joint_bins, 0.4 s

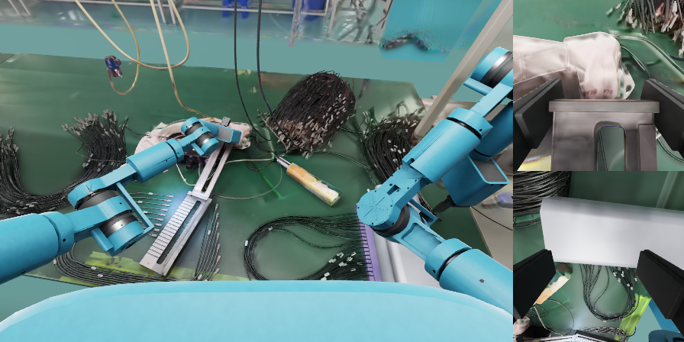R joints 154 -106 -54 -97 120 -134 -144, 389 -433 255, 3 0 -100, -100 1 -3, 72. L joints -133 -103 139 -41 -4 38 -29, 783 102 91, 65 -28 -70, -39 -92 0, 67. Torso joints 264. Base. Head 0 52. Camera 63 2 762, 62 0 -78, -1 -100 0

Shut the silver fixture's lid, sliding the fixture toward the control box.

128 128 128 128 128 128 128 255 142 142 129 79 144 144 116 212 128 128 128 128 128 128
